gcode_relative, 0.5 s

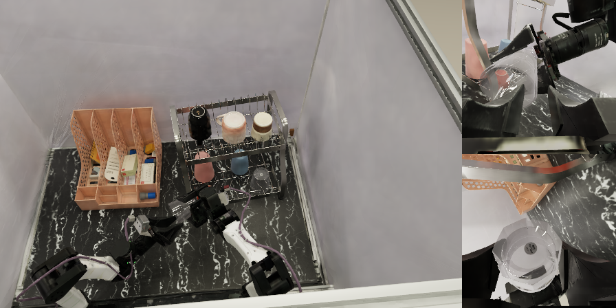R 313 -67 201, 64 51 -57, -51 -27 -82, 74. L 243 -40 225, 58 -77 27, -81 -52 25, 34. Camera -320 -183 1419, 57 -5 -82, -8 -100 0

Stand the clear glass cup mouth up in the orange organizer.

T1 G91 G1 X0.0 Y0.0 Z0.0 A0.0 B0.0 C0.0 S33.1
T2 G91 G1 X5.4 Y-10.4 Z-0.4 A0.0 B0.0 C0.0 S34.1
